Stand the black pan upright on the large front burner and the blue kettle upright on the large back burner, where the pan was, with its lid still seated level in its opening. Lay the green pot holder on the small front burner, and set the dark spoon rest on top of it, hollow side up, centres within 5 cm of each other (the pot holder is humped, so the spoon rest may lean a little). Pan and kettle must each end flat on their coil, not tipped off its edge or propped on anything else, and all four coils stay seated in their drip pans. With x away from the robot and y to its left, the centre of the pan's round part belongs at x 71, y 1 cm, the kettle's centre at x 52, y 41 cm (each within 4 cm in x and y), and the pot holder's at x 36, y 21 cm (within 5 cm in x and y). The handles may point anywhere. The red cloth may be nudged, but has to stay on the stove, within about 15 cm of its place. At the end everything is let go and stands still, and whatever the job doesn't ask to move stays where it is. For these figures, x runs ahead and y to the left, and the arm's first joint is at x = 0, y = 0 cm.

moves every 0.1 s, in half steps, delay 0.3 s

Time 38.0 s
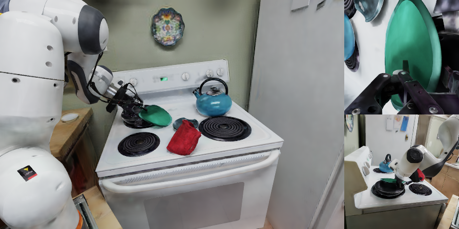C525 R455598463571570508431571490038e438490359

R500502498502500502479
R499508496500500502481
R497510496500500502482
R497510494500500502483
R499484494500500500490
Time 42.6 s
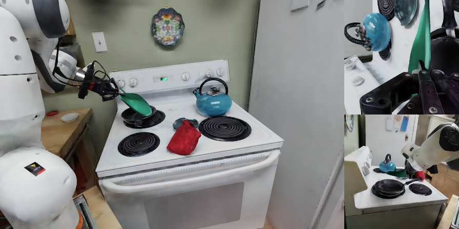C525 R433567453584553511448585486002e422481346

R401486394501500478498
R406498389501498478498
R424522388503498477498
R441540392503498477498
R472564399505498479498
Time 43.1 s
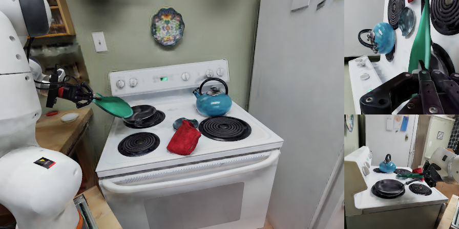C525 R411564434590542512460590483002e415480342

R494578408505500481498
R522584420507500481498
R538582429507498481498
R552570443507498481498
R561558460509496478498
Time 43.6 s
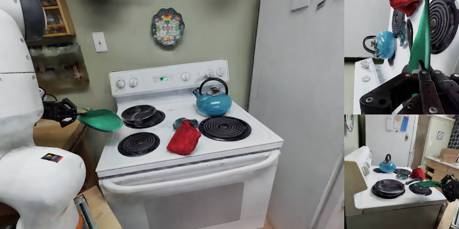C525 R403574414594531515472594481002e411481344

R567544477511494478498
R571538489511492480498
R577532498511492480498
R578530504509490482498
R575522513510490486498
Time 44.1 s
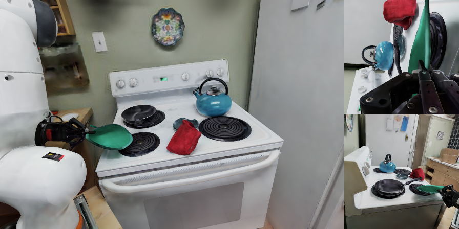C525 R415589402597521515481597482002e413484350

R570518519509492491498
R562510535508494499498
R558502546507496505498
R543504554507500519498
R533502556507504529498
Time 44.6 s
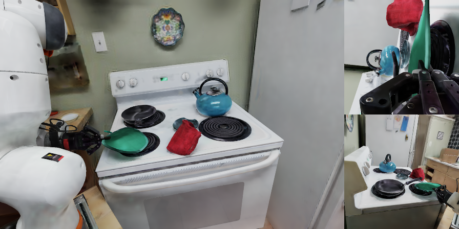C525 R431595401598512517491598483002e416485353

R518500554505504534498
R506506550504504538498
R494516539502504540522
R485526535501504544522
R483532531501506544520
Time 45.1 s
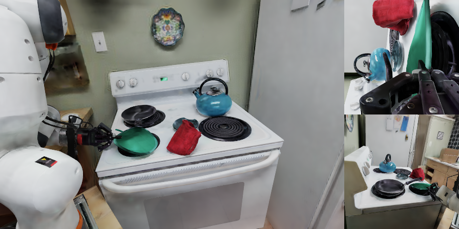C525 R439598407596526512476596486003e418482348

R490520526502508536511
R493504521502504524500
R495492517502502512500
R494486513
R494486511
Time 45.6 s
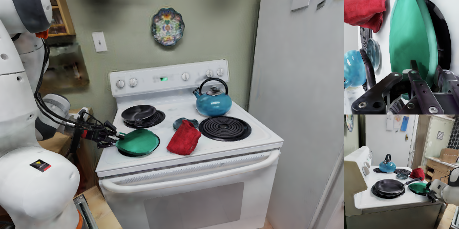C525 R437605411586550507451586488025e417479340

R494488511
R494488511
R496488511
R495490509
R497492505
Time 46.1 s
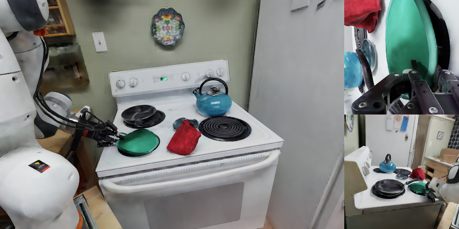C525 R437605411586551507450586488024e417479338

R498496500
hold
hold
hold
hold
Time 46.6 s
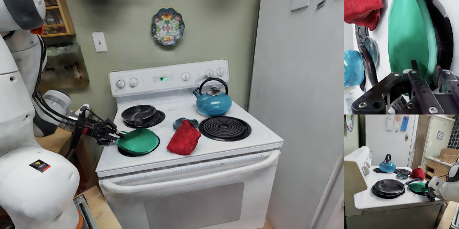C525 R437603413585551507450586488024e416478337

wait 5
R483498497500500500507
R465494497500500500507
R453484497500500500505
R447470498
R454434505500500498500
R463400512500500498500
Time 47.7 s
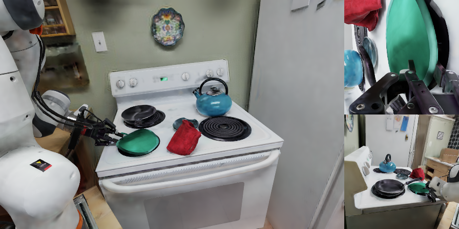C525 R435603412585552507449585488032e415478336

R466394554501496508510
R466398592501494518510
R464434633499492531507
R466470659496490541500
R471502675495492545500
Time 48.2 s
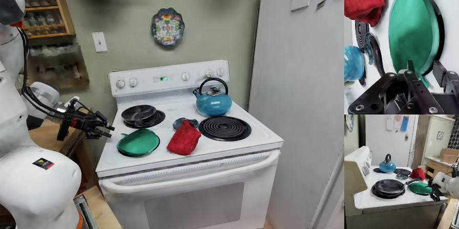C525 R426593415583556508446583487038e412477330

R470524683492492550500
R469536679489494548500
R469540675489494548500
R474538644490496540500
R477536615491498534500
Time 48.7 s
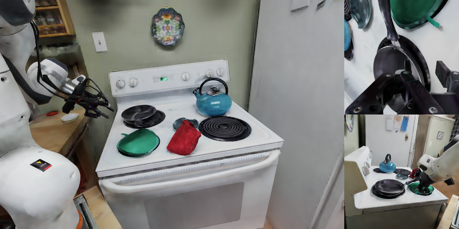C525 R419584443567573516429569482042e416478335

R487532573491502522500
R492526540494504513500
R499522518493504507500
R501518508494504503500
R505514503494504503500
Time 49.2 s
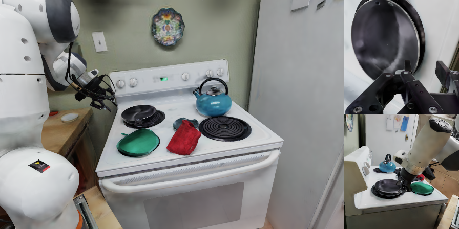C525 R414587465550585516418552476042e425484352

R504514501494504503500
R504514499494504501500
R506510499
R504506499
hold
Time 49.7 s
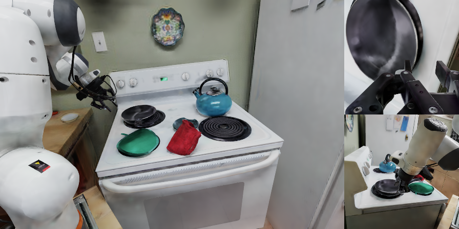C525 R414588467548586515417550476042e426486354

hold
R502496500
R504496499
R504498499
R504498499
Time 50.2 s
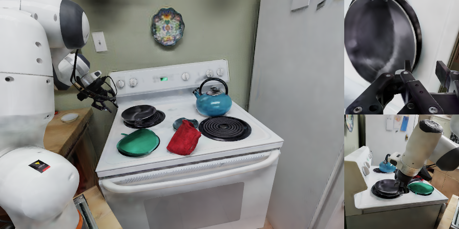C525 R414589467548587513416549476042e427487356

R504498497
hold
hold
hold
hold
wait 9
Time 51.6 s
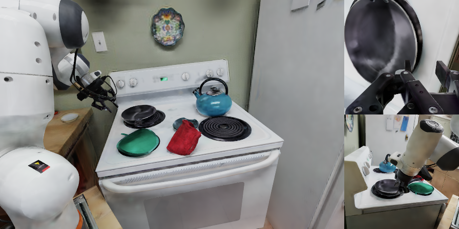C525 R414589466548587513417550476042e427487356

R499502504
R511520504
R523540505
R531560507
R536574509
R532576513
R525574514503504504500
